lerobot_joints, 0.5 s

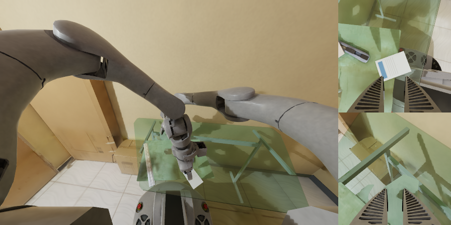R joints 15 -7 -104 -53 108 -49 -14, 513 69 34, 34 25 -91, 60 -80 0, 36. L joints -44 12 122 -123 -123 40 24, 162 -75 72, 7 -20 -98, -99 -16 -4, 49. Base. Camera -119 24 602, 86 0 -51, 0 -100 0
{"right_j1.pos": 15.0, "right_j2.pos": -6.9, "right_j3.pos": -104.5, "right_j4.pos": -53.1, "right_j5.pos": 108.4, "right_j6.pos": -49.1, "right_j7.pos": -14.0, "right_grip.pos": 30, "left_j1.pos": -44.3, "left_j2.pos": 12.3, "left_j3.pos": 122.5, "left_j4.pos": -122.8, "left_j5.pos": -123.4, "left_j6.pos": 39.6, "left_j7.pos": 23.7, "left_grip.pos": 41, "forward.pos": 0.0, "left.pos": 0.0, "turn_left.pos": 0.0}

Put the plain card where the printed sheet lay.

{"right_j1.pos": 15.2, "right_j2.pos": -7.6, "right_j3.pos": -104.2, "right_j4.pos": -54.6, "right_j5.pos": 109.0, "right_j6.pos": -49.3, "right_j7.pos": -15.0, "right_grip.pos": 63, "left_j1.pos": -45.3, "left_j2.pos": 20.8, "left_j3.pos": 125.0, "left_j4.pos": -125.8, "left_j5.pos": -88.7, "left_j6.pos": 47.4, "left_j7.pos": -3.0, "left_grip.pos": 42, "forward.pos": -0.1, "left.pos": 0.1, "turn_left.pos": 0.0}
